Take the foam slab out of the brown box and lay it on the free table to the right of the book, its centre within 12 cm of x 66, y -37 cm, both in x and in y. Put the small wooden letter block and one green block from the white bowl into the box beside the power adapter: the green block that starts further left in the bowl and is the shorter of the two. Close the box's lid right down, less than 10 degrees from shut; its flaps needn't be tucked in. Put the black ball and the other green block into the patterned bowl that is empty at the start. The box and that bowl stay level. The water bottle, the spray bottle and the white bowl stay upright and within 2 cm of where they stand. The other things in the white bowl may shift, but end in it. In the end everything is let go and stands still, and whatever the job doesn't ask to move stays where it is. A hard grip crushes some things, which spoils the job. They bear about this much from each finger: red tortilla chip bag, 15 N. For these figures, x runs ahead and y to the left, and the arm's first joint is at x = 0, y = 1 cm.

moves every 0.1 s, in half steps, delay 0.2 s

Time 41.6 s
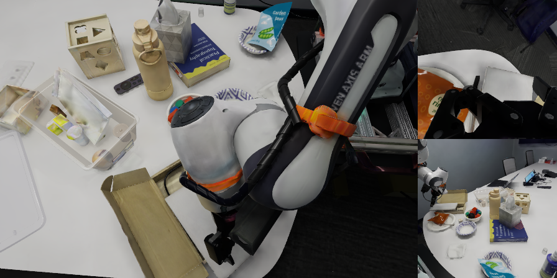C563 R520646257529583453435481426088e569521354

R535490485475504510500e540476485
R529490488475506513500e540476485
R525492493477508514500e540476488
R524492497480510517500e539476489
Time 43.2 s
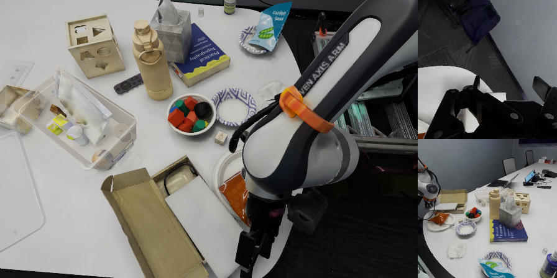C563 R524644246489560421441432457088e585517342

R518500537506514514500e529480507
R519500536506512511500e527480506
R519500536508512509500e526482507
R519500536508512509500e523482507
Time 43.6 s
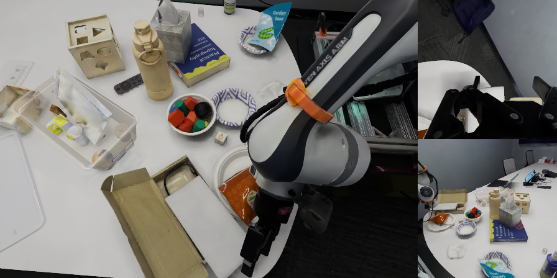C563 R524645248477559422445426461088e589516341

R517500534507510507500e520482510
R519500533507508507500e518482510
R519498533507508504500e516484512
R517498532506506503500e515484511
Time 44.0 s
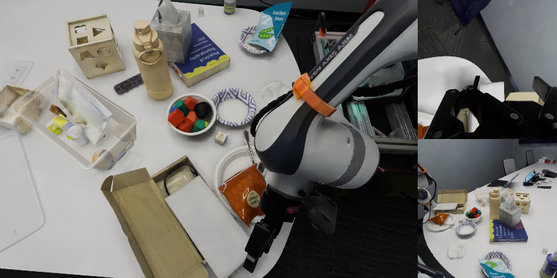C563 R524645250469558425448423462088e591515340

R519498530506504500500e513484512
R519498527504504498500e511484512
R518498524e508486512
R517498523
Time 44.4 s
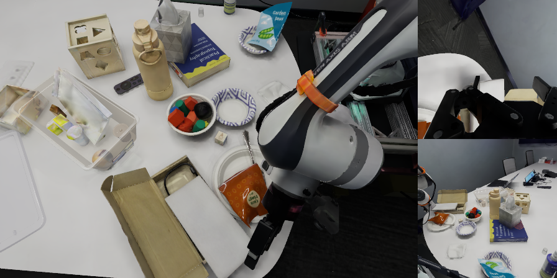C563 R524645251465558427449422463088e593515340

R517498523
R515498522
R515498519
R511496512
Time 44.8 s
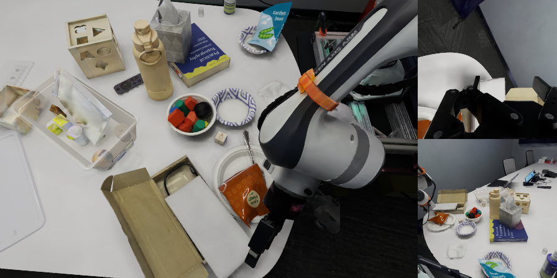C563 R525645252465559427449423462088e593515340

R509498505
R504498501
hold
R500502497
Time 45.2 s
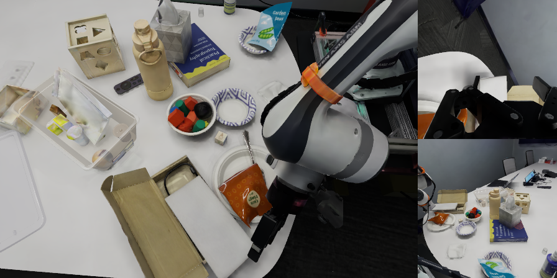C563 R526645255465560428448423462088e594513341

R498504496
R498504496
R498504496
R498504496
R498504496
R497504497
R497504497
R497504497
R497504497
R497504497
R496504499
R496502499
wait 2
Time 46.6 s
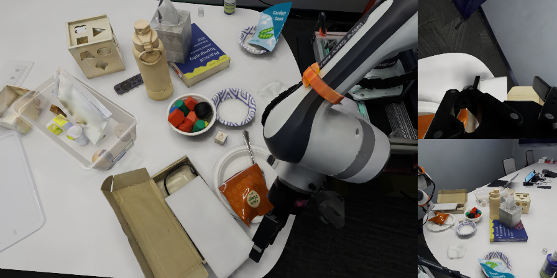C563 R527645254465560428448424462088e594513341

hold
hold
hold
hold
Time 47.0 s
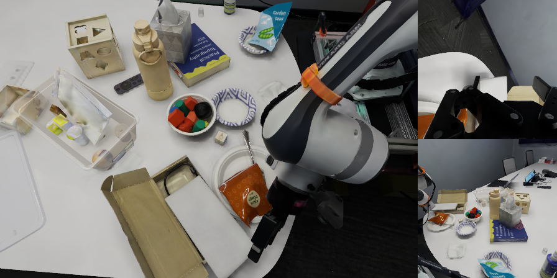C563 R526645254465560428448423462088e594513341

R494512495
R488524489
R482536487
R478544483
R476546481
R476546479e495544458
R476542476e499542459
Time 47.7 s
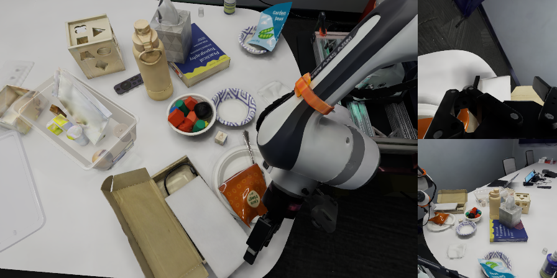C563 R524649253465561429447424462088e592516338

R476540476
R483528480
R491516484497494503500
R495502488497494503482
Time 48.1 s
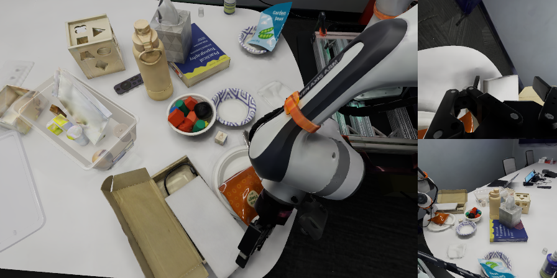C563 R521656251464561429446425462088e590522334

R498492490497494503482
R500484492497494503468
R501478496497494503478
R503470497497496503465e528486498
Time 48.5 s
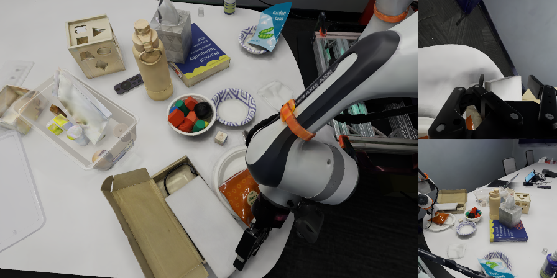C563 R520657250464561429446425462072e590524332

R504462498499496501471e531480501
R505452497499494501463
R510446498499494501474
R507442504499496501466
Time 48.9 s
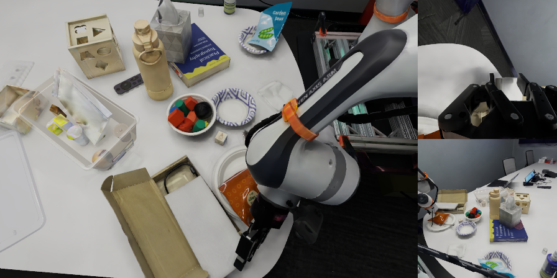C563 R519655250464560429447424462039e591523332

R509438508500496503476
R511438512501496501485
R515442516503496500493
R519442517
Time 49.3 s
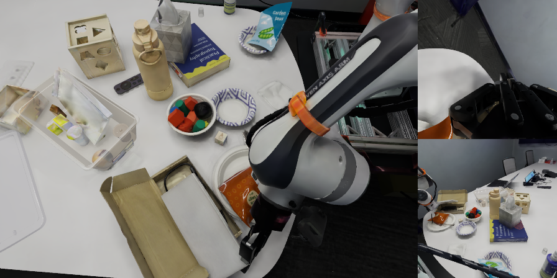C563 R518650248464559428448423463006e592521333

R519432515e536456532
R521414513e538448542
R521400513
R505384515
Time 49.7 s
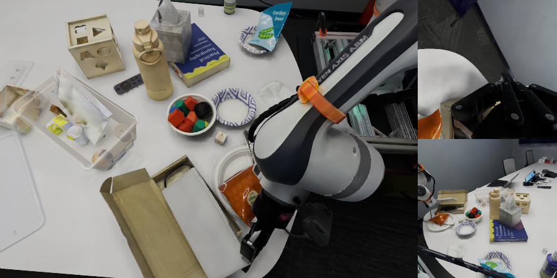C563 R517641248464560428448423462003e594516337

R486372522
R470364527
R462360528
R460362526
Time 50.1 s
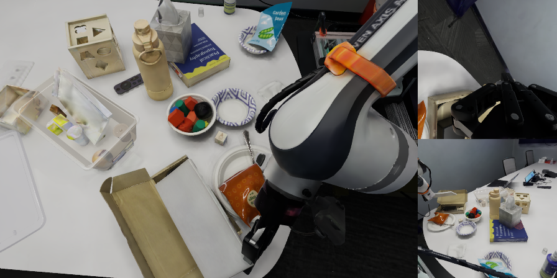C563 R516629248464560429448424462003e597511342

R462364522
R471386517
R481410512
R496448507
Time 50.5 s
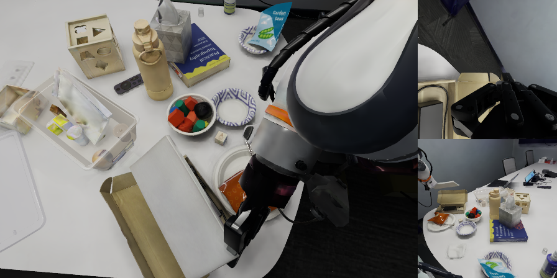C563 R507606251464560429448423462003e598504352

R509478505
R514498505
R517504505
R516504506
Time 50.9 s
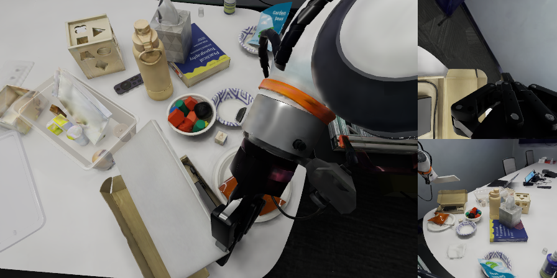C563 R503596252463559428448423463003e599502356

R516504506
R514504505
R512500505
R510496504
